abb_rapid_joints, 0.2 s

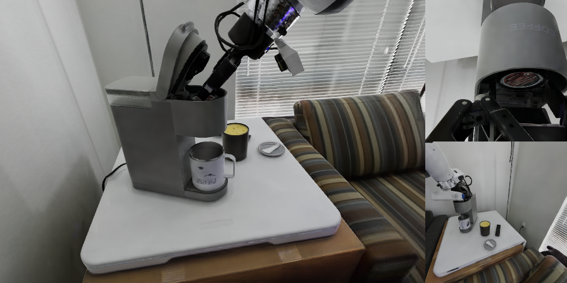R joints -13 25 31 -117 58 174 -85, 689 176 283, 52 40 -76, -62 78 0, 60. Camera 325 479 434, 65 -57 -51, -67 -74 -4
MoveAbsJ [-12.8,25.0,30.7,-117.3,58.2,173.8,-84.8], vmax, fine, tool0;
g_MoveTo 59.9;

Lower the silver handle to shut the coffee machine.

MoveAbsJ [-13.5,23.3,31.0,-118.6,58.7,172.9,-84.8], vmax, fine, tool0;
g_MoveTo 60.2;
